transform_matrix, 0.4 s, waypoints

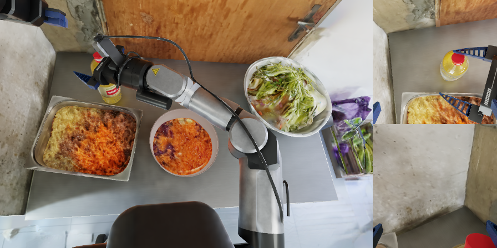R 585 180 290, 45 84 -31, 88 -47 0, 101. L 532 223 494, 56 -7 -82, -14 -99 -1, 101. Camera 145 -5 876, 36 -17 -92, -7 -98 16
right matrix: 0.145 0.882 0.449 0.585 0.271 -0.472 0.839 0.180 0.952 0.000 -0.308 0.290; gripper: 0.101
left matrix: 0.815 -0.142 0.561 0.532 -0.124 -0.990 -0.071 0.223 0.565 -0.011 -0.825 0.494; gripper: 0.101

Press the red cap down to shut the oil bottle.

right matrix: 0.147 0.882 0.448 0.569 0.271 -0.472 0.839 0.171 0.951 -0.002 -0.308 0.289
